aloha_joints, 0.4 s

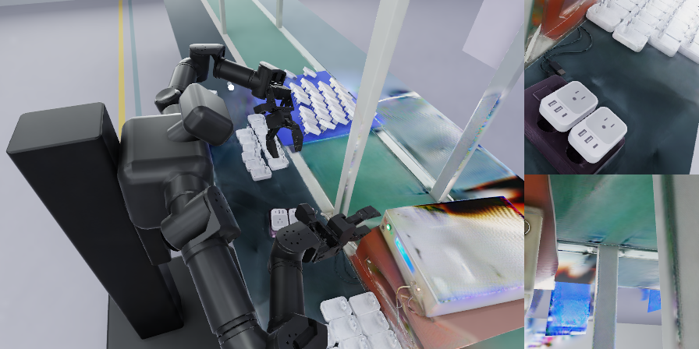R joints -36 -75 67 -145 26 54 8, 510 -189 212, 92 24 -32, 30 10 95, 61. L joints 70 104 63 -110 19 -35 -49, 356 141 223, 1 -74 -67, -52 56 -64, 105. Camera 22 -679 1002, 20 69 -70, 96 -28 0
[1.216, 1.819, 1.095, -1.921, 0.334, -0.606, -0.862, 0.98, -0.621, -1.302, 1.168, -2.528, 0.446, 0.936, 0.148, 0.57]

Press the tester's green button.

[1.216, 1.819, 1.095, -1.921, 0.334, -0.606, -0.862, 0.97, -0.488, -1.256, 1.104, -2.493, 0.464, 1.009, 0.034, 0.55]
